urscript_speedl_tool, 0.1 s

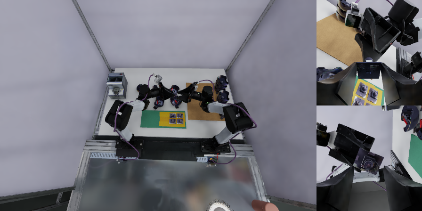R 120 763 492, -91 7 40, 3 99 -12, 52. L 71 745 496, 96 -7 25, 19 -51 -84, 40. Camera 966, -3 88 47, 100 3 0

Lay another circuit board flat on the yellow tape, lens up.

speedl(in_tool([-0.004, -0.001, 0.000, 0.00, 0.03, 0.00]), a=5) # right
rq_move(102) # right
speedl(in_tool([0.000, 0.000, 0.000, 0.00, 0.00, 0.00]), a=5) # left
rq_move(173) # left
